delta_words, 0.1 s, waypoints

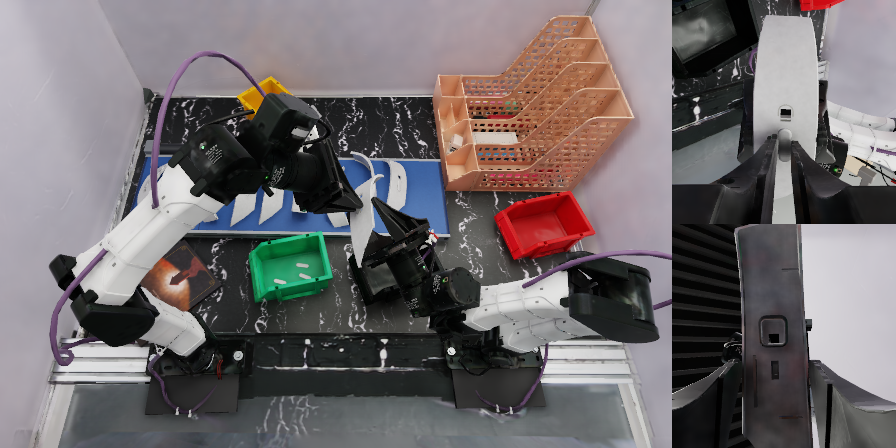R 56 612 363, -46 -36 82, -68 73 -6, 47. L 31 587 369, 65 69 32, 71 -70 7, 8. Camera 946, 1 87 49, 100 -1 0

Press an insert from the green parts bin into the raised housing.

R up 3 tipaway 0 close 43 L right 4 down 9 away 2 tipnear 1 tipleft 1 close 8
